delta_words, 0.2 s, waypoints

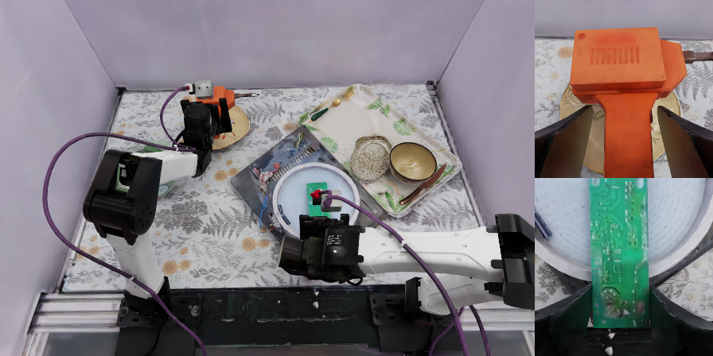R 115 739 272, 7 69 72, 100 -8 -2, 55. L -177 714 651, 0 23 97, 100 -4 1, 66. Camera 847, -2 86 51, 100 2 0

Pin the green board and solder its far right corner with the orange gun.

R left 1 up 1 away 2 tipaway 0 close 15 L right 2 down 60 away 2 tipnear 6 tipleft 2 close 41
